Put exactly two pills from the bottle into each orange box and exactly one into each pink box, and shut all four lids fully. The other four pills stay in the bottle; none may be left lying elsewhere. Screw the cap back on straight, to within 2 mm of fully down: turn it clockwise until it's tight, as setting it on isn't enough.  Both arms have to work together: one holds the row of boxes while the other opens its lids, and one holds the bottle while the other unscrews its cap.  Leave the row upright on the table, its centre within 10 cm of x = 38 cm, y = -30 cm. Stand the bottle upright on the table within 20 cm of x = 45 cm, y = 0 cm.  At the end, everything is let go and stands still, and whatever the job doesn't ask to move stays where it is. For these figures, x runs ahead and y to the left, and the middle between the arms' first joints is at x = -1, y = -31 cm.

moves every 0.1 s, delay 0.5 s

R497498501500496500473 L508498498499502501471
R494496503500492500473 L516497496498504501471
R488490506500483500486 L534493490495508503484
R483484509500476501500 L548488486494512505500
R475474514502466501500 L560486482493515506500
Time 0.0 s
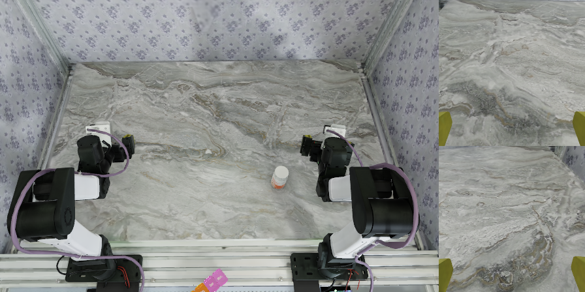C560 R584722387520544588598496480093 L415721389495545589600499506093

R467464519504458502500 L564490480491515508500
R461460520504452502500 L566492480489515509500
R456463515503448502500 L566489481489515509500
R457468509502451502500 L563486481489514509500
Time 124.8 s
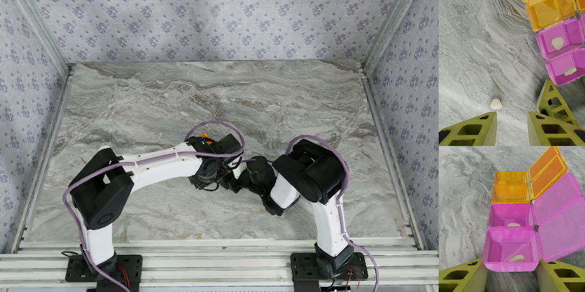C560 R501736369428541556562500579038 L490727355496597525584490553021

L501499491491490497500
L500498492492493498500
L499498493492494499500
L499498494493495499500
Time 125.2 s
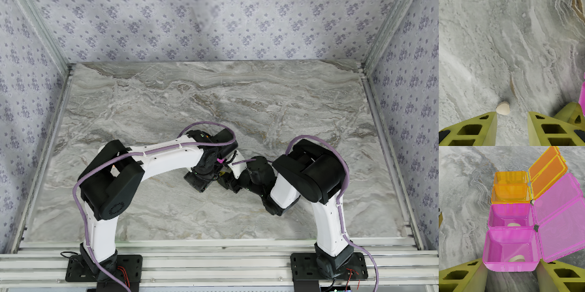C560 R501736369428541556562500579038 L489733353497600508563495578021

L499498494493495499500
L498499494494496499500
L498499495495497500500
L498500497497499500500
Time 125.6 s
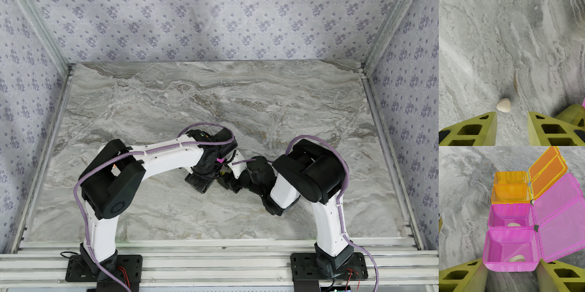C560 R501736369428541556562500579038 L490734353499600506558496582021

hold
hold
hold
hold
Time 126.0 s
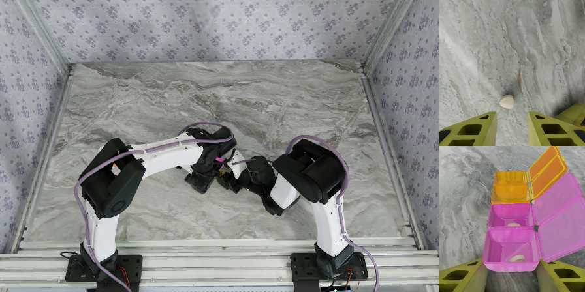C560 R501736369428541556562500579038 L490733352500600501555499584021

hold
L499498501502504502500
L499495501504507503500
L499488501508516504500
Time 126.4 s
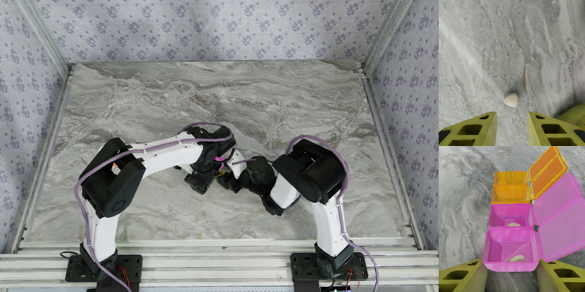C560 R501736369428541556562500579038 L490733351500600499554501584021

L500481501512524506500
L500473503518533508500
L501466503522540509500
L499468506525543509500
L496476506525545510500
L495493508526545511500
L500501511527545509500
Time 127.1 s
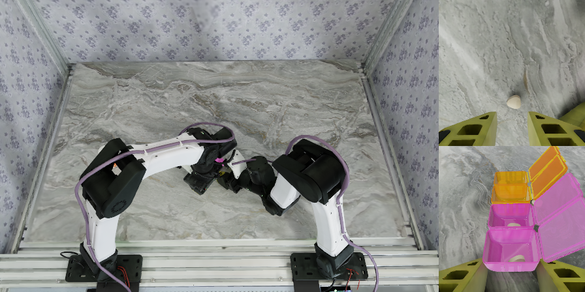C560 R501736369428541556562500579038 L489733350497600502563501577021

L505504513526541506500
L511501516525537503500
L515498519522528500500
L516498518519521498500
